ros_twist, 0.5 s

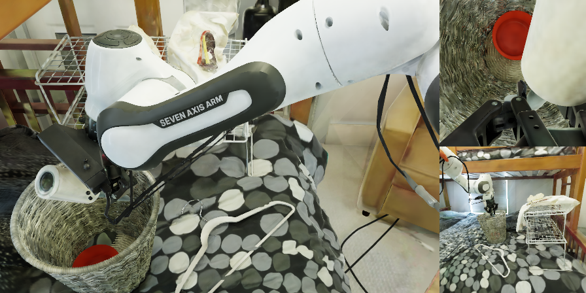R 652 395 269, 19 15 -97, 97 9 21, 35. Camera 126 575 807, 56 -53 -64, -69 -73 0

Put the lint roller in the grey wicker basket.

twist: {linear: {x: 0.034, y: 0.003, z: -0.185}, angular: {x: -0.16, y: 0.13, z: -0.06}}
gripper: {position: 0.000}
